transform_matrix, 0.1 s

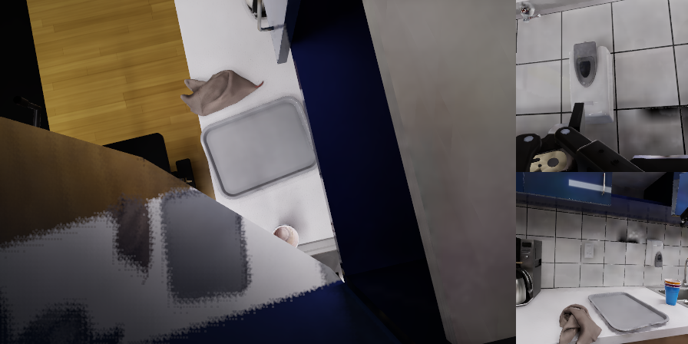R 434 -160 645, 82 -22 -53, 28 96 2, 87. Camera 515 -38 1362, 2 6 -100, 97 -23 0
matrix: -0.508 0.275 0.816 0.434 0.164 0.961 -0.222 -0.160 -0.846 0.021 -0.533 0.645; gripper: 0.087

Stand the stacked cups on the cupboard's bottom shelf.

matrix: -0.494 0.390 0.777 0.462 0.197 0.921 -0.336 -0.180 -0.847 -0.013 -0.532 0.612
